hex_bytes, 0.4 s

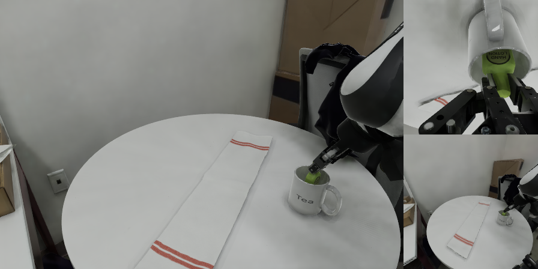R 274 356 499, -30 88 37, -79 -2 -61, 20. Camera 477, 0 47 88, 100 0 0

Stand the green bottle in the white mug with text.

818803824800800800F58
